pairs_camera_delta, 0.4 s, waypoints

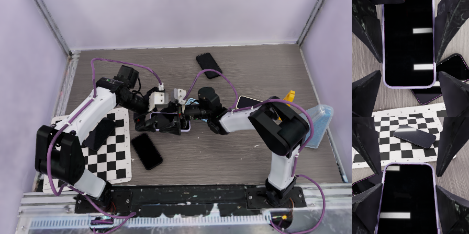R -49 13 949, -99 10 13, -2 -86 51, 75. L -77 7 937, 71 35 61, 0 87 -49, 82. Camera 948, -4 -50 -86

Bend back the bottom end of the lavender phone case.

R: position x=+2 y=+0 z=+1 rotation rx=+0.1 ry=-0.1 rz=+0.1 grip=-15 | L: position x=-3 y=+5 z=+13 rotation rx=-1.4 ry=-1.8 rz=+0.1 grip=-22
